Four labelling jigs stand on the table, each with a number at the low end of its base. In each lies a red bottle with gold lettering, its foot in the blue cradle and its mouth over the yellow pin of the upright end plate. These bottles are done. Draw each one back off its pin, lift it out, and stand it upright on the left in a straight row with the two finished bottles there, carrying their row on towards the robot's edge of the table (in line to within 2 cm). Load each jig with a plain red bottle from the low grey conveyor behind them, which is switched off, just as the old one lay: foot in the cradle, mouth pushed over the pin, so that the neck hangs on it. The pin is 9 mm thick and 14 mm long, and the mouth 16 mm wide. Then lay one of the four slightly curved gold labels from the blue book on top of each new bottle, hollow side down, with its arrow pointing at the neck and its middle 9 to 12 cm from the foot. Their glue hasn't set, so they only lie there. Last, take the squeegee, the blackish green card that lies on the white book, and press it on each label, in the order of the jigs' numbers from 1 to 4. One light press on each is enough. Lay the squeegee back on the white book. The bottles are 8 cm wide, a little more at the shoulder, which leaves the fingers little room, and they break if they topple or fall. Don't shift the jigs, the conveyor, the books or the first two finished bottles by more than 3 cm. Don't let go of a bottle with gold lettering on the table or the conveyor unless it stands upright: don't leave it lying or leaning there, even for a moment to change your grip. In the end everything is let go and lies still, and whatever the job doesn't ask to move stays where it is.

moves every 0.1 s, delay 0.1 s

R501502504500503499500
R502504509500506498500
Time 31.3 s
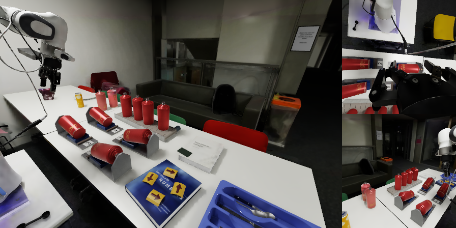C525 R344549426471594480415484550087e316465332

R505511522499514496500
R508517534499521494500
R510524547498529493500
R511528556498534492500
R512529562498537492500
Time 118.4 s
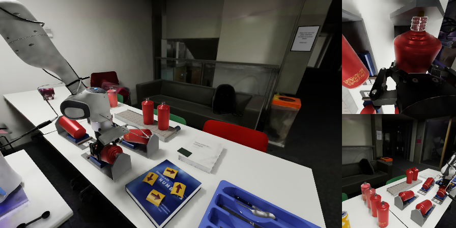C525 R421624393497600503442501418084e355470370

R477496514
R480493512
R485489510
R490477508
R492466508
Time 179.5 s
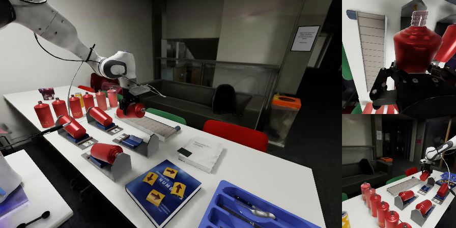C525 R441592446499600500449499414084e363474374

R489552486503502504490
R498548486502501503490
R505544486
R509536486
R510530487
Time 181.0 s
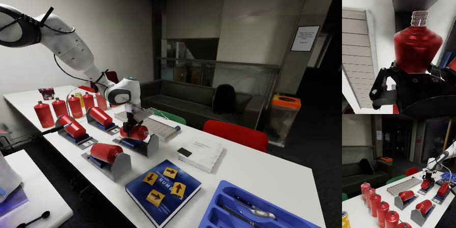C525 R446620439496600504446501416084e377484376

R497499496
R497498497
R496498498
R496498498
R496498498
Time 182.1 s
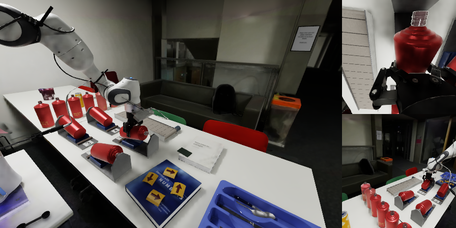C525 R445620438496600503447500415084e376483377

hold
hold
hold
hold
R502502500
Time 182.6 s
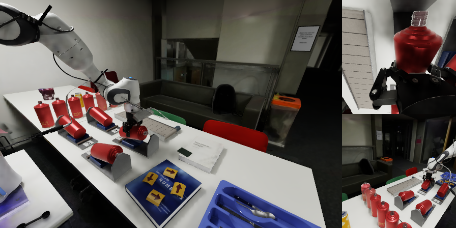C525 R445620437495600503447500415084e376483376

R503504499
R505506498
R507508498
R506509499
R508509499
R509509499
R510509499
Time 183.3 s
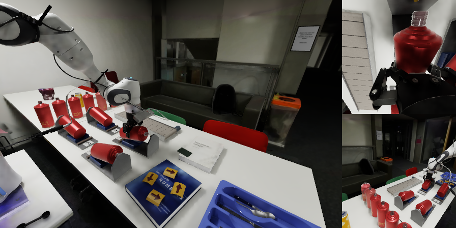C525 R446621436495600502446500416084e376483376

R511508500
R510508502
R509507503
R508507505
R508507505
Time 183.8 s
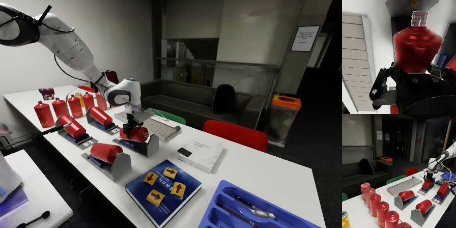C525 R447621434495600502447499415084e377483376

R508507505
R508507505
R508506505
R506505505
R504503504
R501501503
R500499502
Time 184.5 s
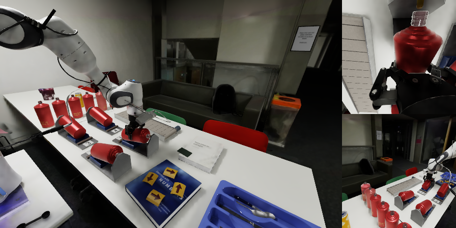C525 R449623435495600503447500415084e379485377

R499498501
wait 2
R499499498
R499499498
R499499498
R499499498
R499499498
R499499498
R499499498
R499499498
R499499498
R499499498
R499499499
hold
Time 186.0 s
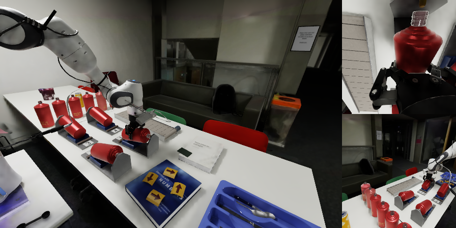C525 R449623436495600504447500415084e379486376

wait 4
R501500499
R502499499
R503499498
R505498497
R507498496
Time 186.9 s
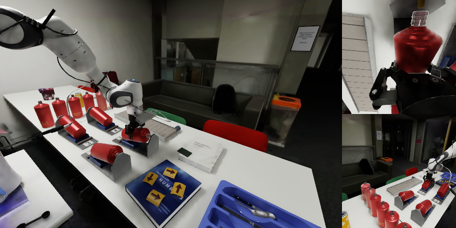C525 R449622435495600503447500415084e379485376

R508498495
R509499495
R509500496
R508501497
R508502498
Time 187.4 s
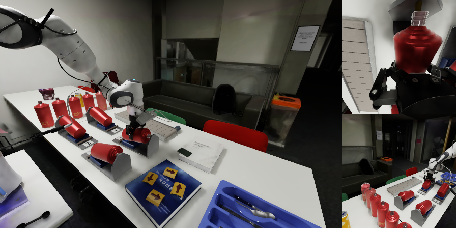C525 R450622433496600503447501415084e379485375

R507503499
R507503499
R507503499
R507503499
R507503499
R506503500
R505504500
R503504501
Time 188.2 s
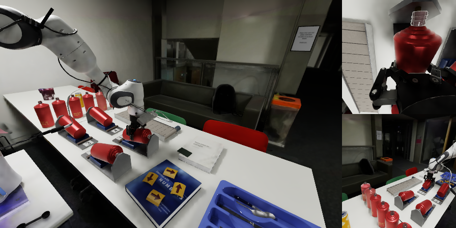C525 R452622433496600504447501415084e379485375

R501503502
R500502502
R500500500
R500500500
hold
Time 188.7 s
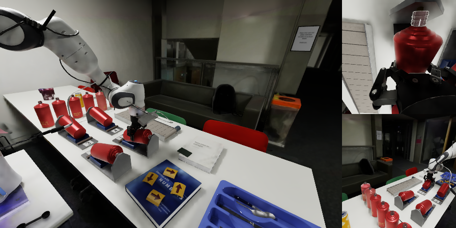C525 R452623433495600503447500415084e380486375

hold
R500499500500500500514
hold
hold
hold
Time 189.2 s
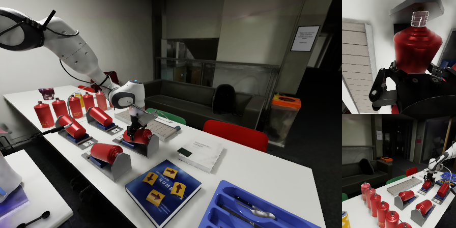C525 R452623433495600503447500415087e380486375

R497501499
R496502499
R496502499
R496502499
R496502499
R497502499
R497496499
R498490499
R500473499
R501456498
